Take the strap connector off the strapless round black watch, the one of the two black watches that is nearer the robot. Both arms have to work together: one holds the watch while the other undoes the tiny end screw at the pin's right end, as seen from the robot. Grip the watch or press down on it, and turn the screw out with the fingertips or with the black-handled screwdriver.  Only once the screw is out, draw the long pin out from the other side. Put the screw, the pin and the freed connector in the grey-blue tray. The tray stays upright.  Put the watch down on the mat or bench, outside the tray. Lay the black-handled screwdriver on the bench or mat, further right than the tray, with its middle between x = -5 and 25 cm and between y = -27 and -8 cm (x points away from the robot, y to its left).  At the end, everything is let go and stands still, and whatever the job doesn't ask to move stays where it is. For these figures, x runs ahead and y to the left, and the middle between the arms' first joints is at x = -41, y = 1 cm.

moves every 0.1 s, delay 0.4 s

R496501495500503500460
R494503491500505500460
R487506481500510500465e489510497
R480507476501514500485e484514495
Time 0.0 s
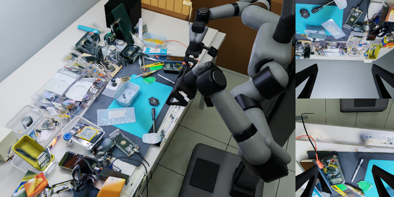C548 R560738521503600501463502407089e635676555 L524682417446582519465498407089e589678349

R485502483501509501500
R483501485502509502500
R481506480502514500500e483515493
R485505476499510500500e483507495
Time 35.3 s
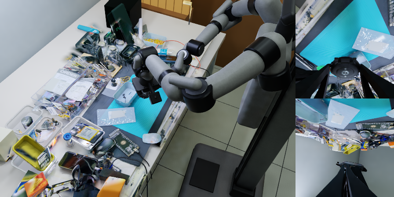C548 R506726465421553469544513411002e601677544 L500727457495598517409502459049e540650388

R500501502
hold
hold
hold
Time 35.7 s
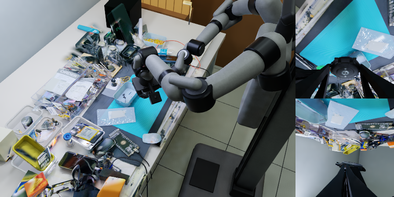C548 R507726465421553469544513411002e601676544 L500727457495598517409502459049e540650388

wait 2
R498502502499502498498 L500503499500498500490
R496504504499505496498 L500506498500496500490
R491506509498509493498 L501511496500493500490
R489507509497511491498e488496495 L501516495501490501490
R487508511497513489498e486497494 L501520492500488500490
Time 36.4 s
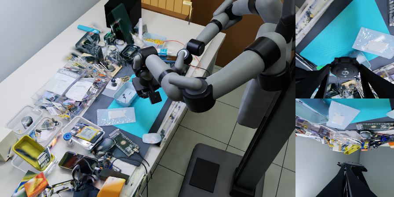C548 R506726466421554470543513411002e601675544 L500727457495598517409502459049e540650388

R486508511497513489498 L501521491500487500490
R484505510497513489498 L502522491500487500490
R487509510497513488498 L502522489500487500490
R487509510497513488498 L502522490500487499490
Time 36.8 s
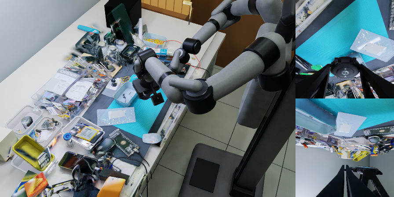C548 R503730471425562480530506405002e598675543 L500730457491598517414501449049e540650387

R486508510496513489498 L502521491500487499490
R486509509496513488498 L502521491500487500490
R487509509497514488498 L502522490500487500490
R487509508497513488498 L503522490499487500490
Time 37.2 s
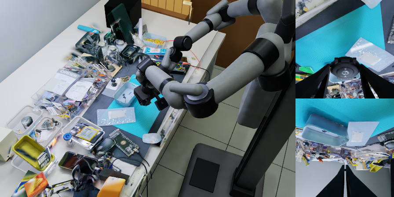C548 R497734478433574492510499401002e593676540 L501737455488598516424501435049e541652384

R486508507496513489498 L504522491500488500490
R485507509496513489498 L504521492500488500490
R486507509496513488498 L504522491500487499490
R486507508496513488498 L505522492500488499490
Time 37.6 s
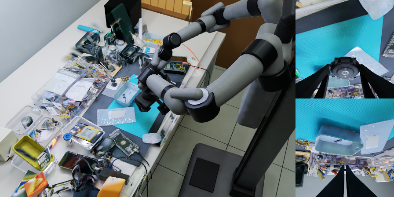C548 R492739484447585502488495401002e587678535 L500744452484598513437500422049e542654382

R485507507497513489498 L505522492500489499490
R487515503497510491498 L505523493500491499490
R487523501497507493498 L504524495500493499490
R491527497498503497498 L504521497500497499490
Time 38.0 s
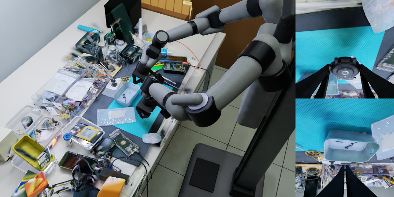C548 R487743491464593507466494406002e580678529 L500751449481598511452500412049e543657380

R494525493 L503517497
R496521491 L503512501
R496516493 L502510501
R497512495 L502510500
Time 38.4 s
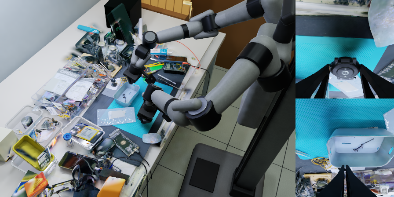C548 R482750496477597510452498413002e573678520 L501759447481598509462501407049e544661380

R498508493 L502508501
R498507492 L502506502
R497507494 L502506502
R498507494 L501506501
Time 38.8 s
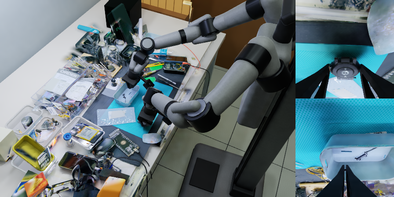C548 R480758496477597510451497413002e570680514 L501763446481598507463500407049e544663380

R499506494 L502505501
R499505493 L502505501
R499505494 L501505502
R499505494 L502505501
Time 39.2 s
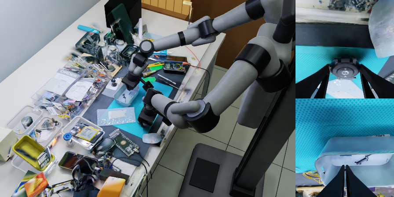C548 R480761496477597510451497413002e569680512 L501764446481598507463500407049e543664381

R499504494 L502504501
R499502493 L501503501
R499500493 L501503501
R499500494 L502503501
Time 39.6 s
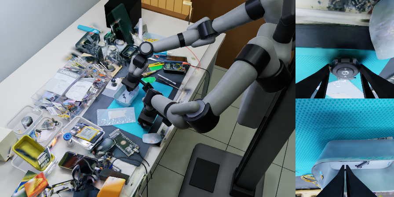C548 R479763496477597510451497413002e568680510 L501765446481598507463500407049e543665381

R499500495 L501502501
R499500496 L501502501
R500500498
hold
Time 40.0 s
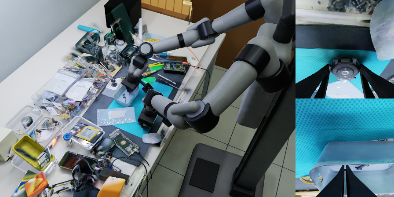C548 R479764496477597509452497413002e568680509 L501765446481598508463500407049e543665381

hold
hold
hold
R500500500500500499514 L500500500500500500516
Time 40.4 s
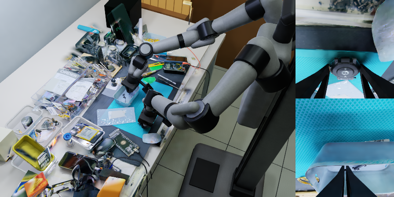C548 R479764495476597508452496412002e568680509 L501766447481598508463500407049e543665381

R500500500500500499509 L500500500500500500516
R499500500500500500506 L500500500500500500514
hold
hold
hold
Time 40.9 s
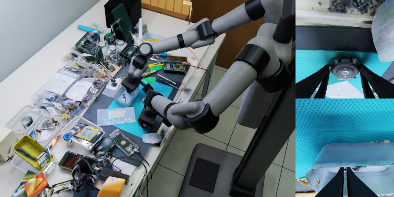C548 R479764494477597508452496412008e568680509 L501766447481598508463500407055e543665381

hold
R501493500 L500493500
R502486500 L500486500500499500500
R504473502 L499481499499495499460
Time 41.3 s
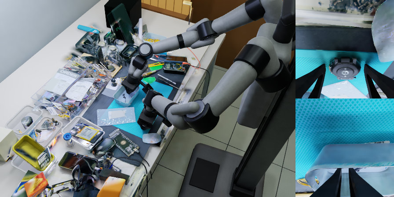C548 R479764494477597508452496412011e567680509 L501766447481598508463500407063e543665381

R505465505501502501500 L496478497498492498460
R504475507 L495485496498494498460
R512486504499504503489 L494491497498490497481
R522489497496507505489 L494495497497485495500
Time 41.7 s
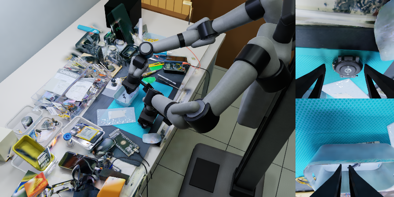C548 R480760492478597506453495412011e569680511 L502764448482598509464502407056e543664381

R534497490493508506500 L492497495496482494500
R537505493493510506500 L492497498497483494500
R529510499495507503500 L495498500498489497500
R528509496495507503500e529518515 L495498499498489496500
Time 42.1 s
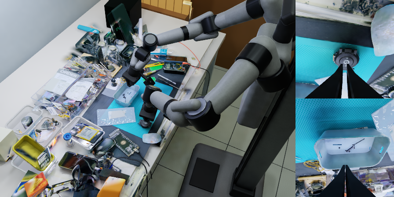C548 R481749490472596505451490414000e575680521 L502760446487599504476501403007e543662380

R529504491493509507500 L497499498497485494500
R525503489494506505500 L495498498498489496500
R528510492494506504500 L497499499498489496500
R529505492493509507500 L497499498497485494500
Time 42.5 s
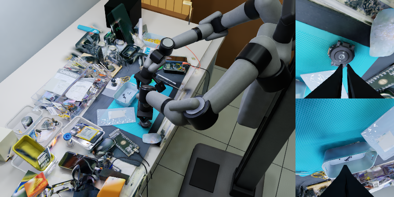C548 R493748486463593499444477421000e588687532 L500759445493600499496498400007e542663382

R525503490495505505500 L497499499498489495500
R527508489494506504500 L497498499498490495500
R527503491493509508500 L498499498497486494500
R524502489494506505500 L497499499498489496500
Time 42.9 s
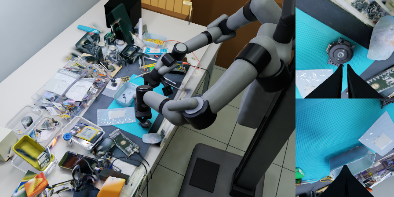C548 R501748481453588495438464430000e598692536 L498759444501600495515495401007e542664383

R523509485495504502500 L497499499498489495500
R516505487495507506500 L497499498497484493500
R510505477495504504500 L495499498497481493500
R505513471497501500500 L497499499497482493500
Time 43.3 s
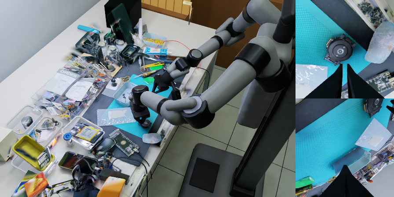C548 R511748476445583491437451440000e608697538 L497759443508599493531490405007e541665385

R492509473 L497499498497482492500
R490508472 L497499498498482492500
R491510471 L496498498498482492500
R490511472 L498499499497483492500
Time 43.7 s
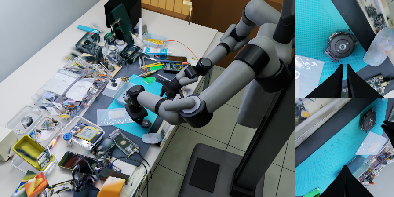C548 R516751469440579490436445446000e612703535 L495759442518598492550484415007e540667387

R486510475e488515474 L498500500497484493500
R486508479e489513476 L499501501498487494500
R490507486 L499501501499491495500
R491505490 L500501501500495496500
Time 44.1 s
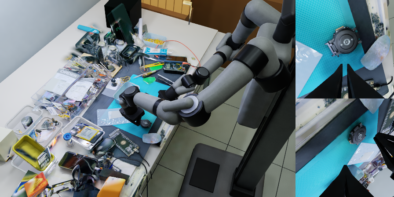C548 R511754458439578490437444447000e607708527 L493760441530595495568475431007e539669390

R491505492 L501501502501497498500
R492505493 L501501501e498494506
R494504494 L501500501500498498500e498493507
R495503495 L498498501
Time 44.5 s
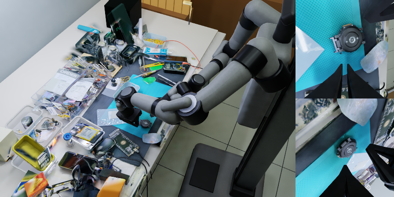C548 R506757451439578490437444447000e602712518 L492761441536593497576469444007e538671392

R496502496 L497495505
R496501497 L498495504
R496502497 L498496502
R496502497 L498496502
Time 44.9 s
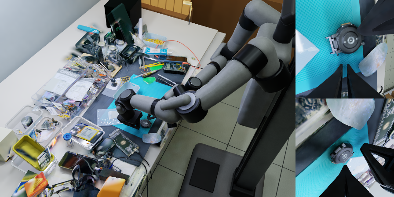C548 R503758448439579490436444447000e600713515 L493763439539592497578465447007e538670394

R497502497 L498496502e498492504
R498502497 L499497502e498492505
R499502498 L499498501
L501500502
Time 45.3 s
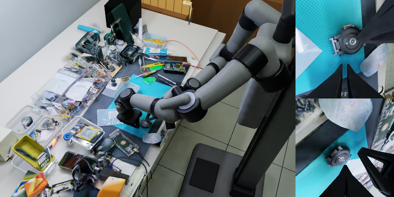C548 R502759447440579490436444447000e599713513 L493763440539592498578466447007e538670395

hold
hold
hold
hold
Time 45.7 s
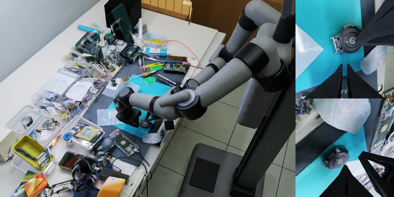C548 R501759446439579490436444447000e598714512 L492761440539592498578466447007e537668395

hold
hold
hold
hold
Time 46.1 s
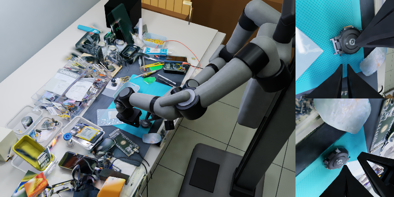C548 R501759446440579490436444447000e598714512 L493762441539592498577466446007e537668396

hold
R500502501 L499501500
R500504501 L499503500
R500508502 L500505500
R500510502500501500500 L500507500
R503512503 L500509500
R507513503 L500509500
R510517506 L501505502
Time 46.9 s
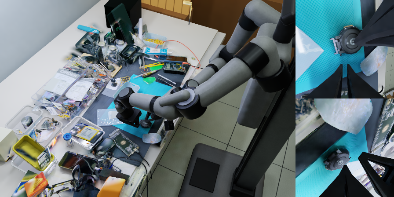C548 R501761446439579490436444447000e598714512 L492762441539592498577466447007e537669396

R512520508 L500502503
R512521508501501497500 L500501502e499496505
R513524510502501495500 L500502502e499496506
R515526511502501495500
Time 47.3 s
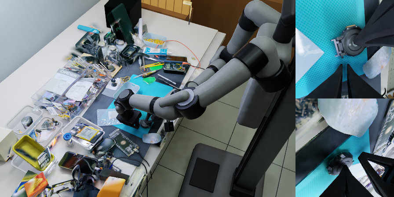C548 R501763446438577489437442448000e599715511 L493764441540592498577466447007e537670397

R516528511502501495500 L499499502
R517530512503502494500
R518531513503502493500 L500500501
R519533513503501492500 L500500502
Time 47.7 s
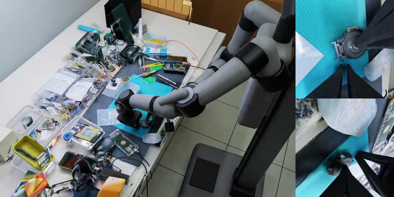C548 R501763446435575488439439449000e600715512 L493765441540592498577466447007e537669399

R520534513504501492500 L501500502
R520536514504501492500
R521537514504502492500
R521537514504502491500
